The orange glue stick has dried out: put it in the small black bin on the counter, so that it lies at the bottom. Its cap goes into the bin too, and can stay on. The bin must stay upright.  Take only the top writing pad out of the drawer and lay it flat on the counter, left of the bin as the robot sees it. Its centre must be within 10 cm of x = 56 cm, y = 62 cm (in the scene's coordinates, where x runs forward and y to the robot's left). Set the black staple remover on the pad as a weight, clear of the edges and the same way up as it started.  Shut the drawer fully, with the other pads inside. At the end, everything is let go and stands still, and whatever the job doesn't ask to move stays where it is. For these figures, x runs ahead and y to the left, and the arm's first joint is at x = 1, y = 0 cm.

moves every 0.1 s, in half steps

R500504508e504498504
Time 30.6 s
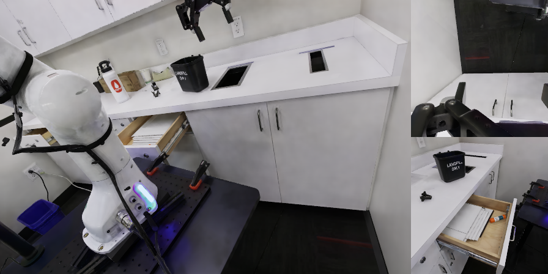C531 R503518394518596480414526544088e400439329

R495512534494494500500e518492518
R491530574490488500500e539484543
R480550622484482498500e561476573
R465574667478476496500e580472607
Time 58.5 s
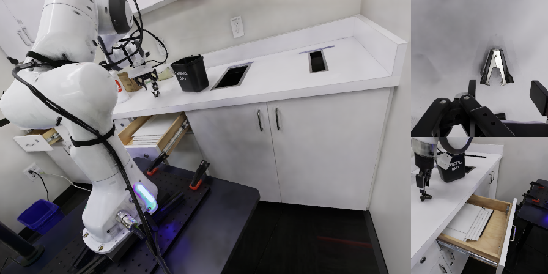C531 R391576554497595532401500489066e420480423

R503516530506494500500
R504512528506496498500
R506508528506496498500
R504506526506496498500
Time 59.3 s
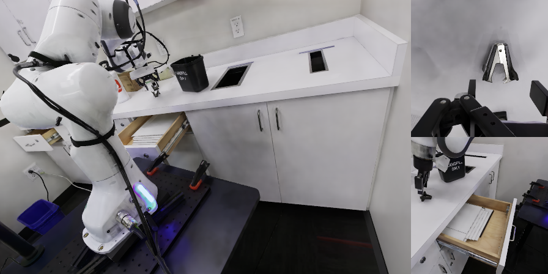C531 R392578558496594534401501487066e420484424

R500500504
hold
R500496498
R500498496
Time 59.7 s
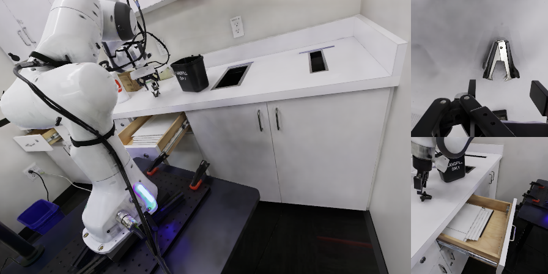C531 R392578559496594535401500487066e421485425

R502498496
R502500494
R502500494
R500500494
R500500494
R500500494
R500500494
R500500494
R500500494
R500498496
R500498496
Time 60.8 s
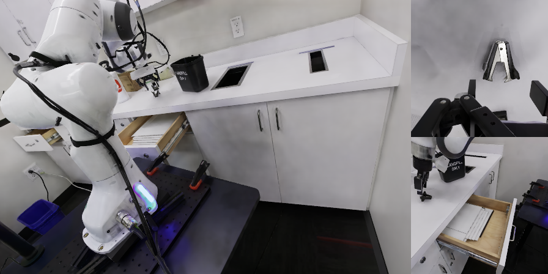C531 R392578558496594534401500487066e421485425

R500496496
R502496496
R502496498
hold
hold
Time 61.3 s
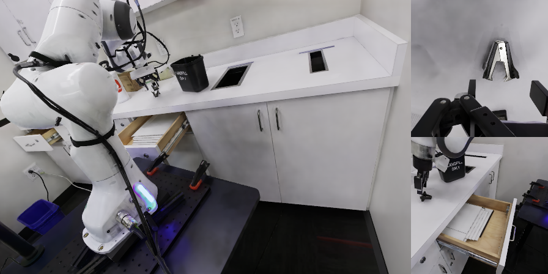C531 R392578558496594534401500487066e421484425

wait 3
R498518508500502500500
R498534516500506500500
R498548522
R496560528
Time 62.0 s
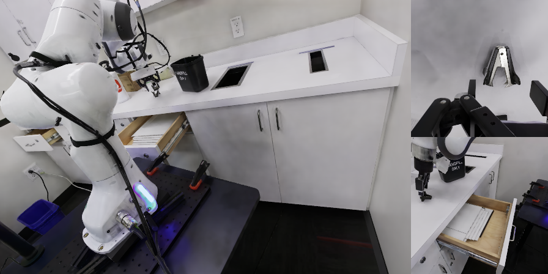C531 R392580557496594533401500487066e421485425

R495556534
R493550538504504498500
R493536538506504498500
R495524536506504498500
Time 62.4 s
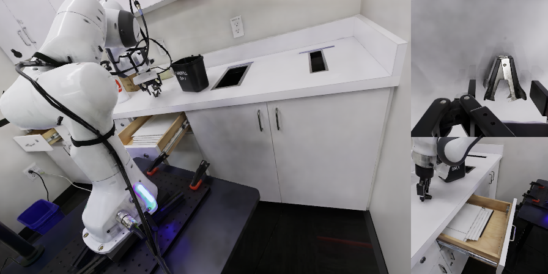C531 R392586558496595532401500488066e420490427

R497516532506504498500
R497510530506502498500
R498510526506502498489
R498510524504502498489
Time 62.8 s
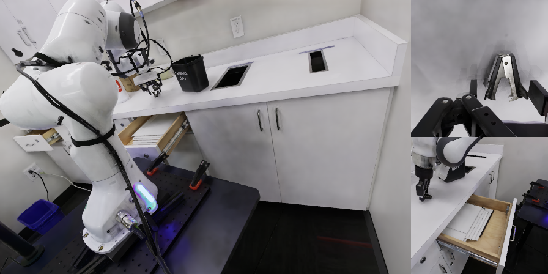C531 R392587559496594533401499488059e420492427

R498510524504502498485
R498508522504502498493
R500500518504502498487
R502494512504502498492
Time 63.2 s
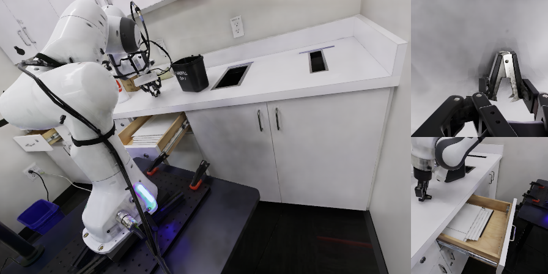C531 R391589562496594534401501488043e418494428

R504490504502502500486
R504490500500502500492
R504490498500502500462
R504492498500502500468
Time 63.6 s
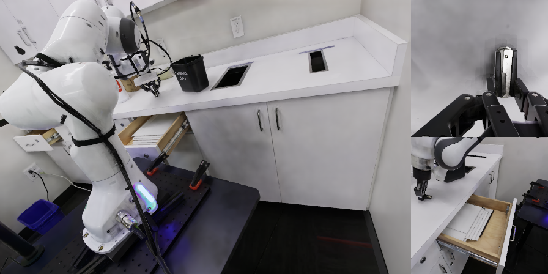C531 R391588562497594535401501488027e418495428

R502492496500502500472
R502492496500502500474
R502492496500502500474
R502492496500502500474
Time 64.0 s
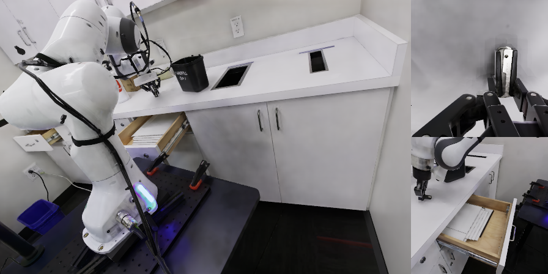C531 R391588562497594535401501488026e418495428

R502492496
R502492496
R502494496
R502496496
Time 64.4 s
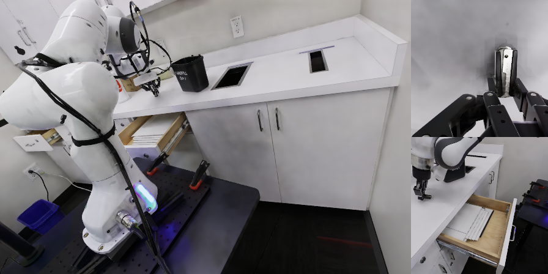C531 R391587563497594535401501489026e418494428

R500482490
R498470486
R496458482
R496452478
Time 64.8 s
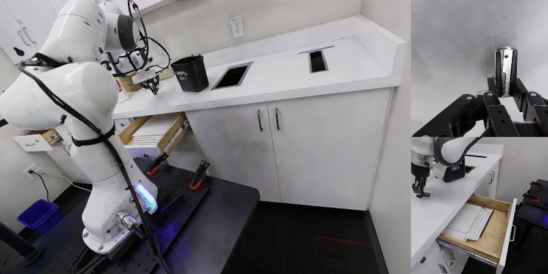C531 R391583563497593536401501489026e418492427

R496466476
R500482478
R502496478
R502504482
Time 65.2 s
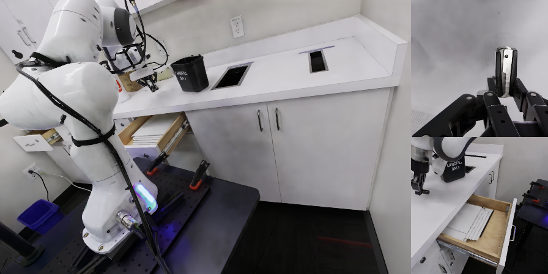C531 R390579562498593537401502489026e418488426

R502506484
R502506486
R500502490
R498500492
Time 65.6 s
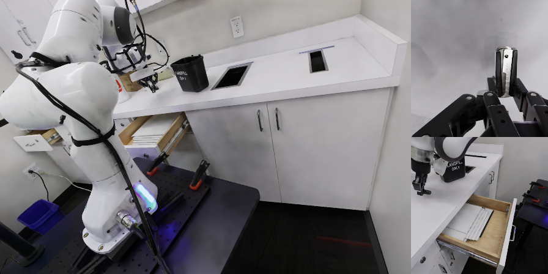C531 R391580560498594535401502489026e418487426

R496498496
R494498498
R496498500
hold
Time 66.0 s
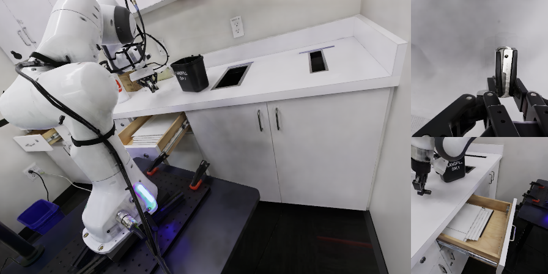C531 R390580560498594535401501489026e419487426

hold
hold
R508502472500502502490
R517502444500506502490
R521500434500506502490
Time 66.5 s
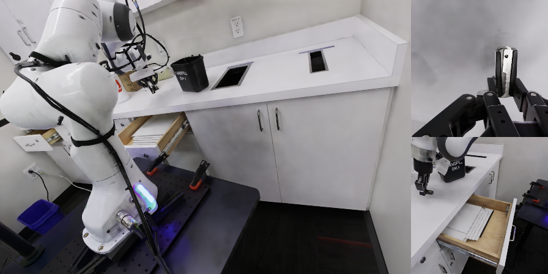C531 R392581556497594533400501490026e420484424

R527496418502508500490
R530494408504510500490
R527494414504508500490
R531496413504510498490
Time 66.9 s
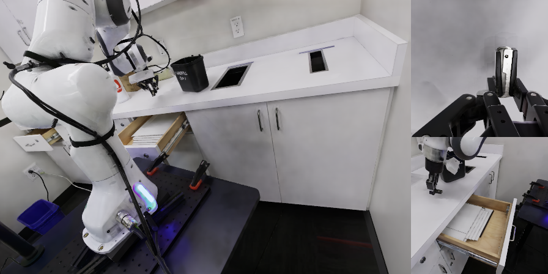C531 R394581546497595533400499493026e423475420

R533494417506508496490
R531494425506508496490
R525492442506506496490
R521500460506506498490
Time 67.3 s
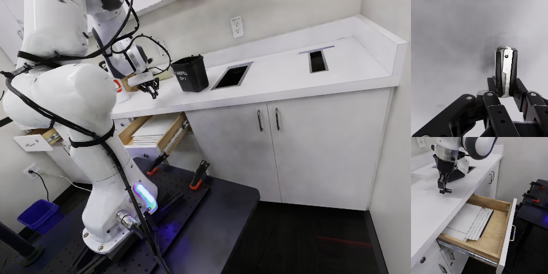C531 R398582535499595532400500497026e424467414

R514508476508504498490
R512514488508502498490
R510516494508500498490
R506508502508500498490
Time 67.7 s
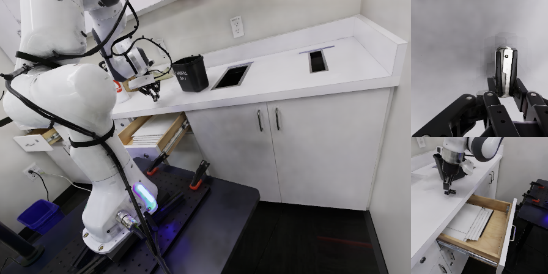C531 R400585529500595531400500499026e424464412

R504506510508500498490
R502506516508500498490
R500506518510500498490
R500508520510500498490
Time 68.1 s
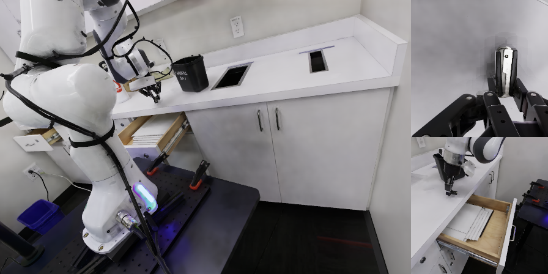C531 R400586528500595531400500499026e424464412

R498508522508500498490
R496506522508500498490
R496504524508500498490
R496504524508498500540
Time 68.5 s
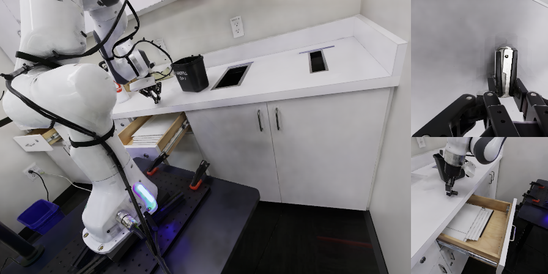C531 R401587528500595531400500500026e424465412

R496502524508498500540
R496502526508498500540
R496502526508498500533
R496504522508500498523
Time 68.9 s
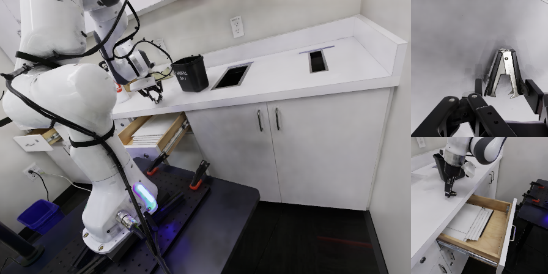C531 R401587529500594533400500499058e424465412

R496504518506500498514
R496504514502500500505
R498502512
R502500508
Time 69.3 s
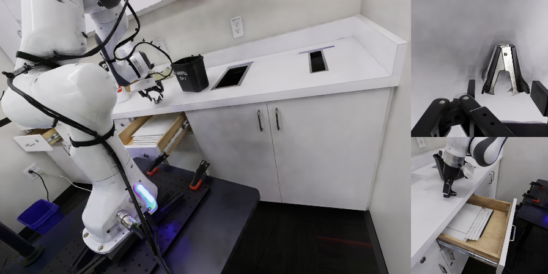C531 R400588530500594535400501499068e423466413

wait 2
R502500496
R500498496
R500498494
R500498494
R500498494
R500498496
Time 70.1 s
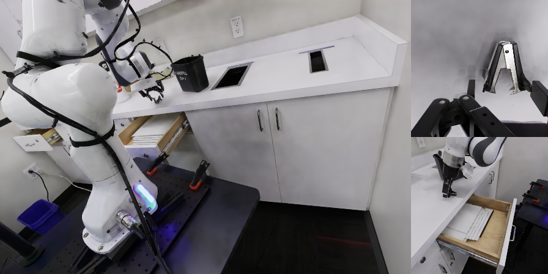C531 R400588531500594535400501499068e423466414

R500498496
hold
hold
hold
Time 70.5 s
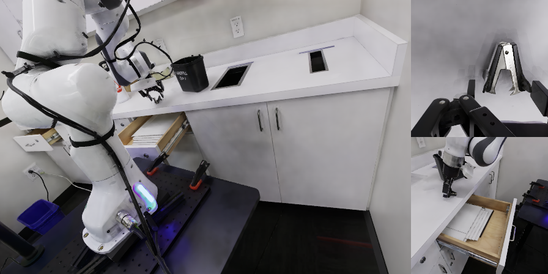C531 R400588531500594534400500499068e423466414

hold
R496470490
R492440482
R477430462502494492500
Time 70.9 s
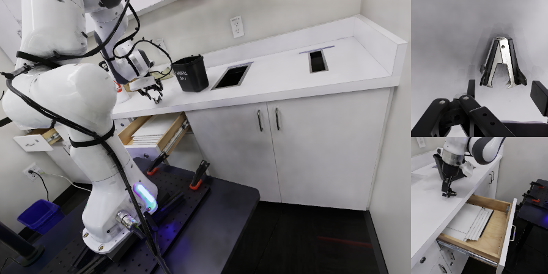C531 R399584531500594535400500499068e423465412

R465430439502486486500
R469452439502488486500
R461472429502482480500
R457486425504478476500
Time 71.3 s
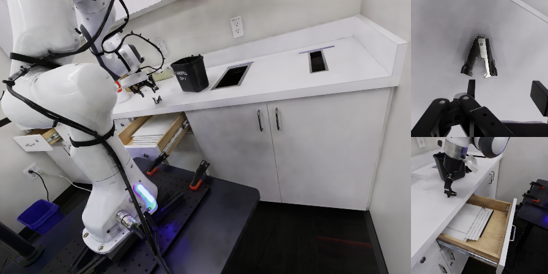C531 R393577526501593536400505492068e420458407

R459494429504480476500
R453494427506480474500
R449490427508478474500
R457488433508480476500
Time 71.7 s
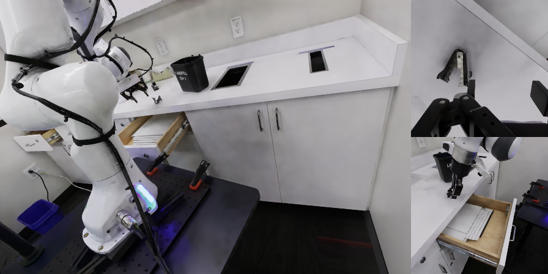C531 R384578515509592537405519477068e414454402

R451490431510478474500
R449492431510476472500
R463492443508480476500
R459500449508478476500
